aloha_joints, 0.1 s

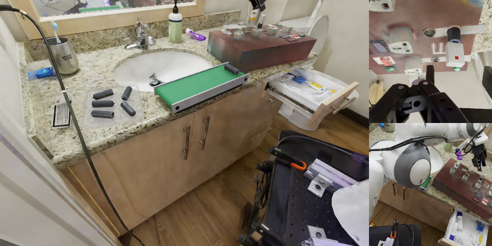R joints -27 52 -31 -60 -20 108 93, 652 435 182, 47 -48 -74, 72 70 1, 55. Camera -309 314 354, 65 30 -70, 45 -89 4
[-0.469, 0.902, -0.537, -1.045, -0.345, 1.882, 1.631, 0.63]

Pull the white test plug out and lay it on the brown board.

[-0.491, 0.920, -0.524, -1.019, -0.308, 1.879, 1.602, 0.63]
